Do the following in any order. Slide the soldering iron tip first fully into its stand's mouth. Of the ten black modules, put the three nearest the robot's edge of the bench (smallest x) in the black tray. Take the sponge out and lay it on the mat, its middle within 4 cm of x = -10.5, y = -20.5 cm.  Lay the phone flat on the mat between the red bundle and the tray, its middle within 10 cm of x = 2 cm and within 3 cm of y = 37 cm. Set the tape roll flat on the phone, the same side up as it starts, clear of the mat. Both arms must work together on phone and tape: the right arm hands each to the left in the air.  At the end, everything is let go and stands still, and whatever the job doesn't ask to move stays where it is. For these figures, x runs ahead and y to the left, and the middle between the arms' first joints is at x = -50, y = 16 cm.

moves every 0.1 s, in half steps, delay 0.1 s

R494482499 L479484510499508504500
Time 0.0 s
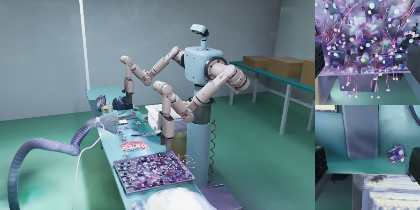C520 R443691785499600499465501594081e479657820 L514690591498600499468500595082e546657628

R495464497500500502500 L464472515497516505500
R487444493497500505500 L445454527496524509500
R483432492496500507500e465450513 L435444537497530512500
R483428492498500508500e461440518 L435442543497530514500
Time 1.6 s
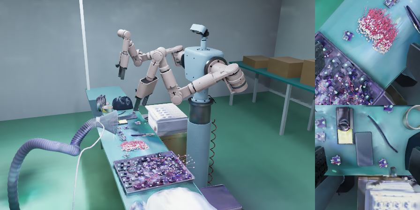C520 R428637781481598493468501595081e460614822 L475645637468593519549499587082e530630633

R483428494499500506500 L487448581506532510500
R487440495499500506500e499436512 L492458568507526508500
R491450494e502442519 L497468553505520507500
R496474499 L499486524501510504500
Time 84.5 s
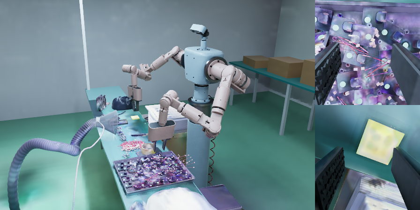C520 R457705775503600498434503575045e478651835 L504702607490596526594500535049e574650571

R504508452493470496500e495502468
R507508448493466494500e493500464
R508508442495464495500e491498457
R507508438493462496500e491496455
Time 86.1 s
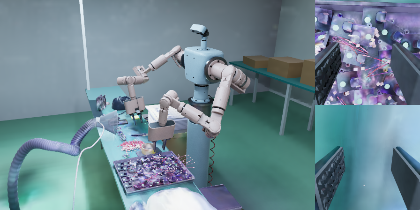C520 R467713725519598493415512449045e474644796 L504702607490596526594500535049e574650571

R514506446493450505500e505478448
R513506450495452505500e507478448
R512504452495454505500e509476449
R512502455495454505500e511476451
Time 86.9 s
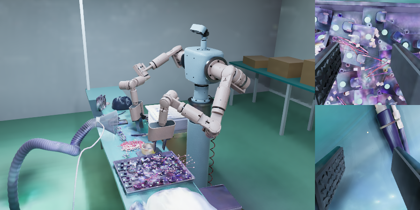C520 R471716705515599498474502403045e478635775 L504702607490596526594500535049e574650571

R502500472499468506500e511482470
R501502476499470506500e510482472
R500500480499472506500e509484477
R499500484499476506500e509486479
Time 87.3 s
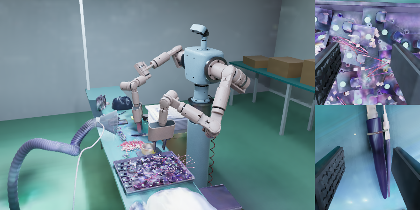C520 R471717701511599500495501400045e480631769 L504702607490596526594500535049e574650571

R499500485499482504500e508488481
R499498487500486502500e508490483
R500498490500490502500e507492487
R501500494500494502500e504496493
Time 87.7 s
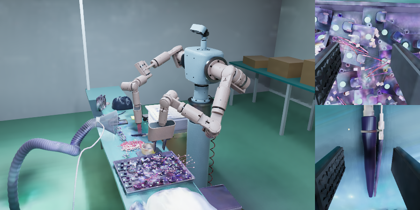C520 R470717699508600501508501400045e481629766 L504702607490596526594500535049e574650571

Re503498497
hold
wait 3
R507506497
R518514494
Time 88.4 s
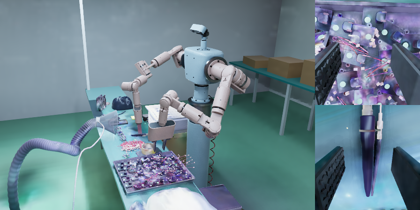C520 R470717698507600501510501400045e482629765 L504702607490596526594500535049e574650571

R513512495
R506516499
R502522502
R502520502
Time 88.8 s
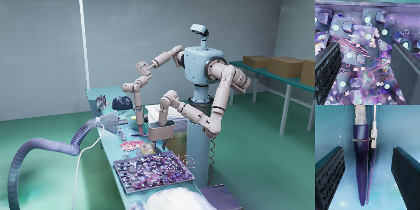C520 R473720697507600501510500400045e483630765 L504702607490596526594500535049e574650571

R502516500
R502518500
R502514500
R502510500
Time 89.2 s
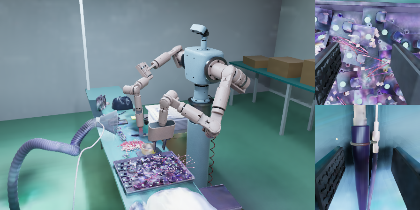C520 R473723697507600501509500400045e484632764 L504702607490596526594500535049e574650571

R500506500
hold
R500500500500498500460
R500500500500498500460
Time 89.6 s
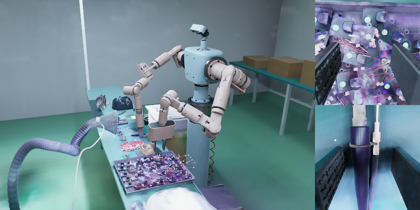C520 R473724697507600501510500400035e484632764 L504702607490596526594500535049e574650571

R500500500500500500476
R500500500500500500476
R500500500500500500476
R500490500
R500482500
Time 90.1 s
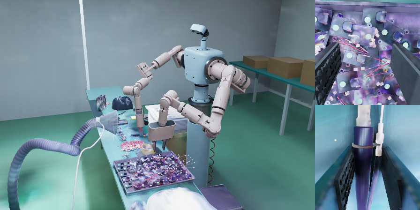C520 R473724697507600501510500401025e484632764 L504702607490596526594500535049e574650571

R500466500500516500490
R500454500500532500490
R498472502500518500490
R498492502
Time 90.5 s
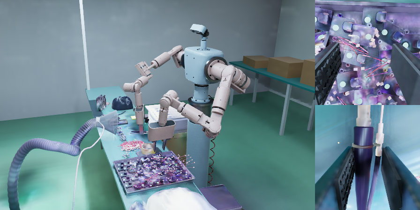C520 R474718697507600500498500400025e482631765 L504702607490596526594500535049e574650571

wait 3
R500500500500502500490e500500498
R506500499500506500490e502506500
R515500499500512498490e505514503
R520500500501518496490e507522506
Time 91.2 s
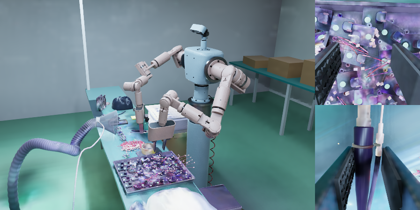C520 R475717696507600499494500400025e482631766 L504702607490596526594500535049e574650571

R522502501499524496490e508530510
R524500501498530498490e509536514
R520500504498534498490e511540515
R515498505499540496490e515544516
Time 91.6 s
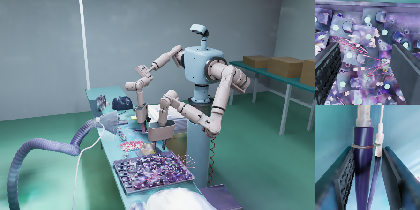C520 R479716696509600497474499403025e484637768 L504702607490596526594500535049e574650571

R510496508499546496490e517546518
R503496513498550498490e518548520
R494496519498556498490e520550523
R484498527498562498490e521550525
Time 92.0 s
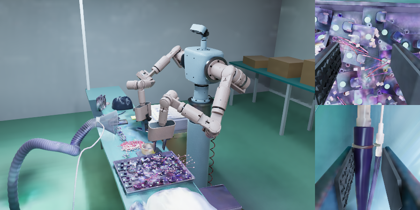C520 R480714699509599492436499423025e488648772 L504702607490596526594500535049e574650571

R476498536500564498490e523550525
R472500545500566498490e526548524
R469502551502568498490e527546526
R467506558502570498490e527542526
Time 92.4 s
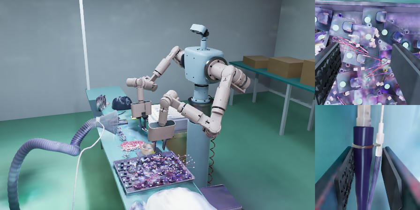C520 R474714707505599489407501464025e493658777 L504702607490596526594500535049e575650571

R468506565502568498490e527540526
R469508569504564499490e525536526
R471510567504562501490e524532523
R476510564504556501490e522528521
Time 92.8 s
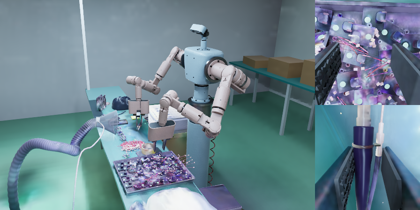C520 R467714719500599489400501507025e497664781 L504702607490596526594500535049e575650571

R483508562504548499490e519522518
R487508550504538499490e515518514
R490506537502528500490e512514511
R495504523502516500490e507508508
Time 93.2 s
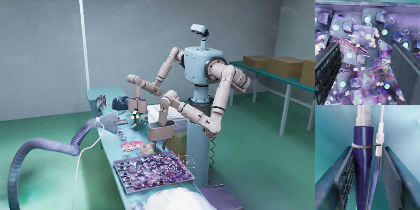C520 R463716731497600492409501541025e501669785 L504702607490596526594500535049e575650571

R500502510502506500490e503502503
hold
hold
hold
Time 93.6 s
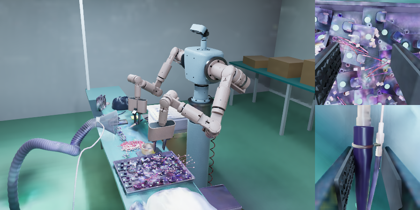C520 R463716732497600493410500544025e501669786 L504702607490596526594500535049e575650571

hold
R491506494500498500490
R482510488500496500490
R484510488
R482510490498496500490
R480514488
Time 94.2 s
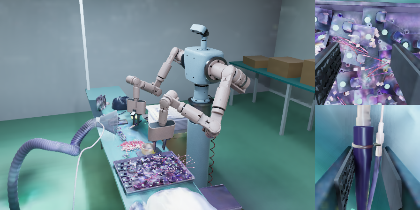C520 R460719732498600494410500543025e500669785 L504702607490596526594500535049e575650571

R484512490500498502490
R489514494
R491518494500498500490
R495512497
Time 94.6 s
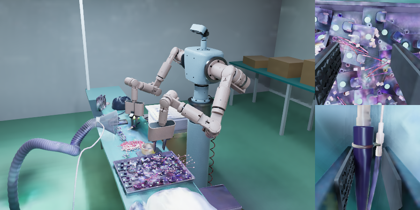C520 R457722730497600493409500541025e500668785 L504702607490596526594500535049e575650571

R498508498
R500508498
R500508500
R500506500
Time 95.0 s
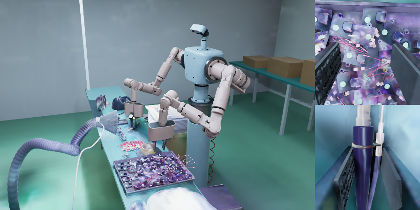C520 R456723730497600493409500541025e500668785 L504702607490596526594500535049e575650571

R500504500500498500520
R500502500500498500520
R500500500500500500510
hold
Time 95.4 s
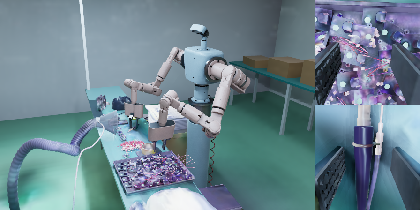C520 R456724730497600493409500540044e501669786 L504702607490596526594500535049e575650571

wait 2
R502490502486502507500
R503480507473502513500
R505480513468502514500
R505480513468504514500
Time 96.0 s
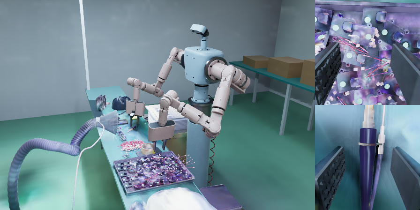C520 R457720729491598480409500541044e504673792 L504702607490596526594500535049e575650571

R507480514468504514500
R507480514468504514500
R506492510484502507500e522516552
R502504511e510506508
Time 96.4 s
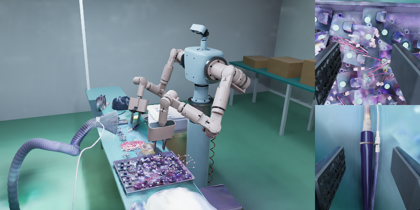C520 R457716732480589459410500543044e513681807 L504702607490596526594500535049e575650571

hold
hold
hold
R500508498
R499516496
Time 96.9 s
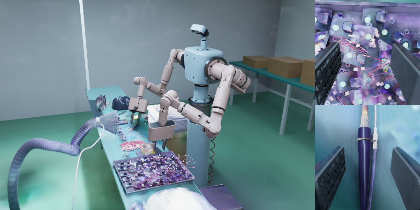C520 R458716732480589459410500543044e514681808 L504702607490596526594500535049e575650571

R497524493
R496526491
R497516493e493498513
R499512494e489496514
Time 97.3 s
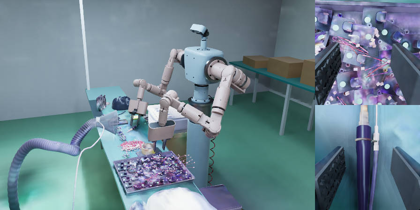C520 R458721730481589459410500543044e515682808 L504702607490596526594500535049e575650571

R495514495
R495512497
R499508496
R498504498
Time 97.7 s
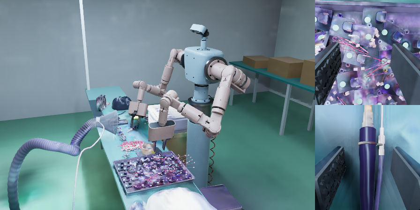C520 R457723729481589459410501543044e514682809 L504702607490596526594500535049e575650571

Re494498507
R500502500500500500460
R500500500500500500460
R500500500500500500476
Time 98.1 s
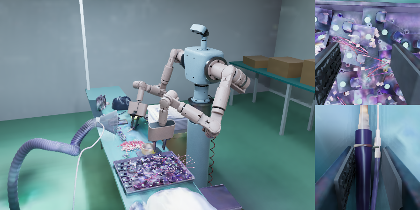C520 R456723729480589459410500543025e514681809 L504702607490596526594500535049e575650571

R500500500500500500476
R500500500500500500476
R500490500
R500482500
R500468500
R500454500
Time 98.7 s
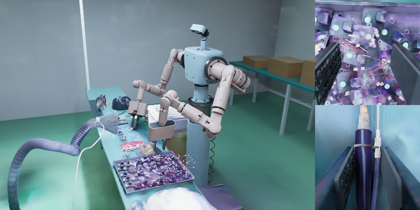C520 R457720729481589459410500543025e510680808 L504702607490596526594500535049e575650571

R494430507510512494490e441468471
R491412514521522488490e417448441
R479408532522522491490
R473418547523524489490
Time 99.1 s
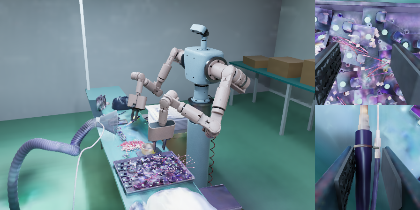C520 R456707732483594470415501552025e501674802 L504702607490596526594500535049e575650571

R469432561521524486490
R465440568520526484490
R470454561520526482490e436436494
R475462550520526482490e444438496
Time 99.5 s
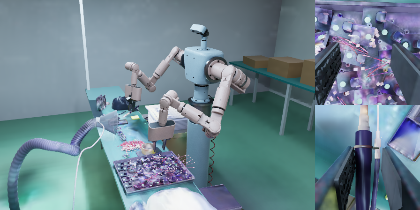C520 R450694745491599488427501568025e487662795 L504702607490596526594500535049e575650571

R486476528512514490490
R495490505
hold
hold
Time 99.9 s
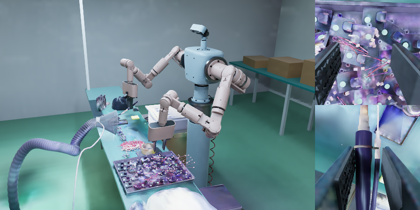C520 R448690750496600496433501574025e480654794 L504702607490596526594500535049e575650571

hold
R494504509502502498490e494496509
R485514532508508491490e480484524
R474520556514518483490e465468538
R468520571517524479490e460458545
R470514571514524481490e464458545
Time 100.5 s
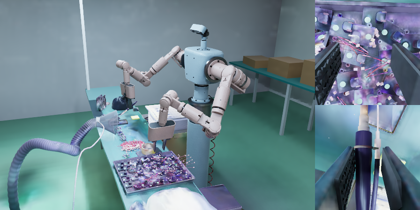C520 R445694758506600504441501580025e477651799 L504702607490596526594500535049e575650571

R481508551509518488490e477472532
R491502523503508497490e491488514
R497500505
hold
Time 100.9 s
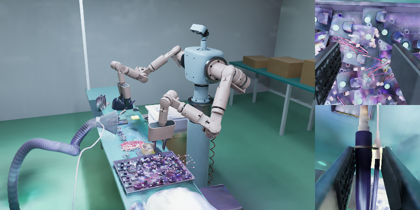C520 R442695767514599508450500586025e472646805 L504702607490596526594500535049e575650571

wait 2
R495504495
R490508492500498500490
R488510491
R488508491500498500490
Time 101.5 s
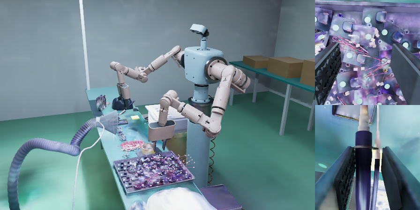C520 R440696766514599508449500586025e472645805 L504702607490596526594500535049e575650571

R488508491
R488508491
R488508491
R489510494
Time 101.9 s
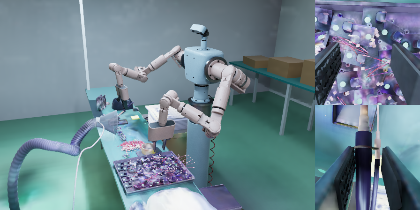C520 R437698764514599508449500586025e472644803 L504702607490596526594500535049e575650571

R489508494
R489508494
R491506492
R493506494
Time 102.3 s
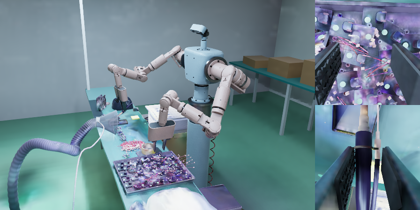C520 R435700763514599508449501586025e471643801 L504702607490596526594500535049e575650571

R493504496
R495504495
R495504495
R495504497
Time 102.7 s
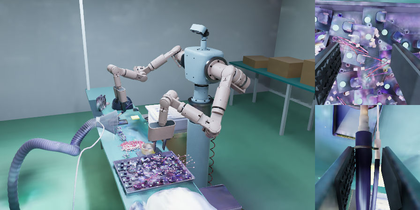C520 R434701762514599508449501586025e471642800 L504702607490596526594500535049e575650571

R495504497
R495502497
R497502497
R497502497
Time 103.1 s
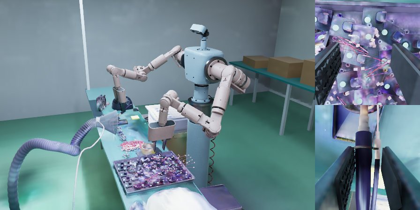C520 R433702762514599508449501586025e471642799 L504702607490596526594500535049e575650571

R497502497
R497502497
R497502497
R496502499
